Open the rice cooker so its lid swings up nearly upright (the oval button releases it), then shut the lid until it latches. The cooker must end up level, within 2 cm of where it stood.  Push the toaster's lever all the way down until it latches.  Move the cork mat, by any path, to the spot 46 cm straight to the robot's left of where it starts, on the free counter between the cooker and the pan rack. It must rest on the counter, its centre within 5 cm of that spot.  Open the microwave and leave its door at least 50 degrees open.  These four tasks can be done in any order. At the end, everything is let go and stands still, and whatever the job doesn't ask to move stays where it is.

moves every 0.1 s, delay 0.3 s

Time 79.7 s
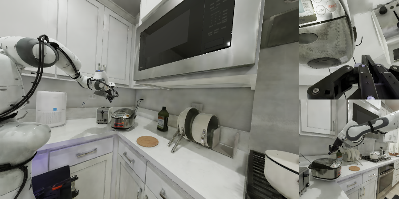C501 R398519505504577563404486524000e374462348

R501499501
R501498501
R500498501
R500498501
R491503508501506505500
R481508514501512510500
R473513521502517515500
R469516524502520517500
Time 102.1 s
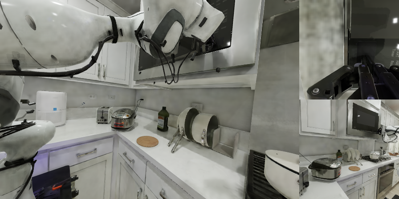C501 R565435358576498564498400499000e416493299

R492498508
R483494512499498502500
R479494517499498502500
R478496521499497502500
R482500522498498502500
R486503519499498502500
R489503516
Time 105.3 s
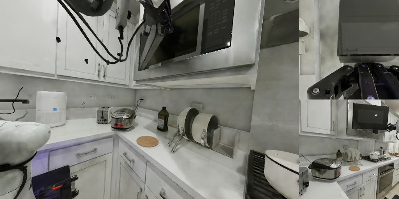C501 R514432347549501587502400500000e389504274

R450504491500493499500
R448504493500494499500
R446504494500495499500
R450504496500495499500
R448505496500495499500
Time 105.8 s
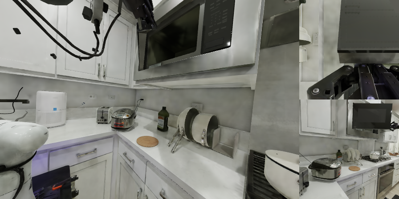C501 R497432345544500590501400500000e378509269

R446504497500495499500
R450504497500496500500
R447505499500496500500
R445505500500496500500
R455504499499496499500
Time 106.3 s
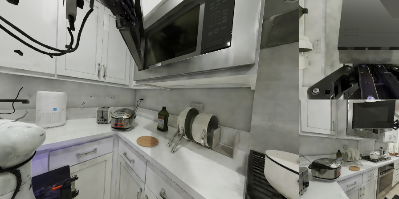C501 R481431344541500591500400499000e367513267

R454504501499496499500e469513499
R453504502500497499500e467512501
R449504503499497499500
R445504504499498498500
R453504495499497498500
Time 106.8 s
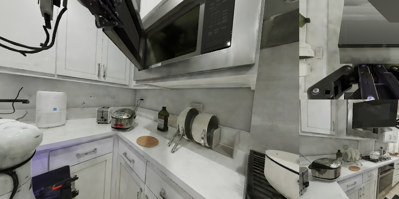C501 R466432345539499592502400499000e357517266

R463504485499497499500e473513503
R478504468500497499540e481510502
R489502459500498498540
R496501457499498497540
R498500460499498497540
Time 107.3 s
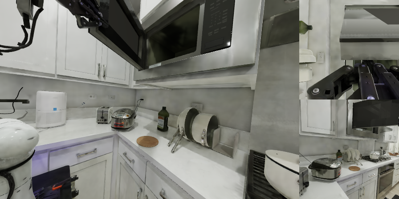C501 R453432345538500592502400499004e347520267

R498499465499497497540e498497502
R498499470498497497540e496494503
R498499474498498497540
R499499477497499497536
R500499481497500497527
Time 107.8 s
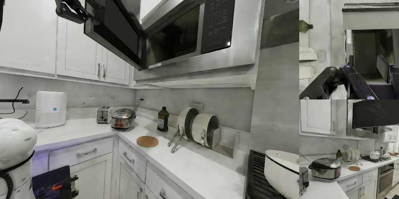C501 R452433333538498593502400497051e344521268

R501499482497499498518e494486506
R501500483497499498508e493485507
R502500482496500498500
R502500484496501498500
R501499487496500498500
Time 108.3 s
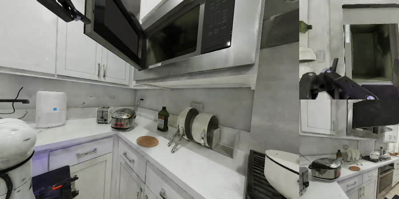C501 R452433329537497593502400496087e343521268

R500499490497500498500
R500500491497499498500
R500500492497499497500
R500500492497499497500
R500499493497500498500
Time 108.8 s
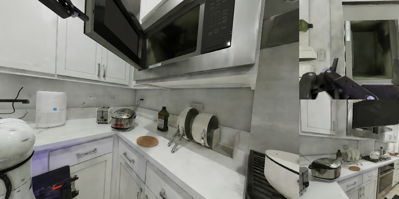C501 R452432326538498593502400497087e342519269

R500499495
R500500498
hold
hold
hold
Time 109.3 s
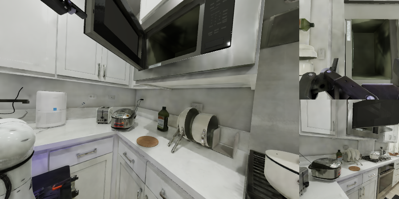C501 R452432324537500593500400500087e342518270

hold
hold
hold
hold
hold
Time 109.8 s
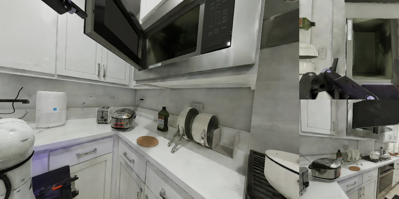C501 R452433324538501593500400501087e341517270

hold
hold
hold
hold
hold
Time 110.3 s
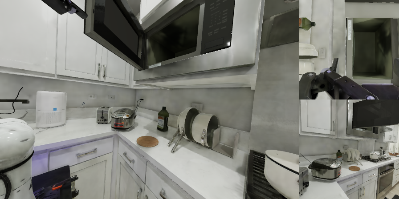C501 R453433324538501593500400500087e341517270

hold
hold
hold
hold
hold
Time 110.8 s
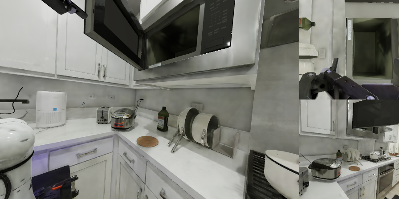C501 R453433324538501593500400500087e341517270

done
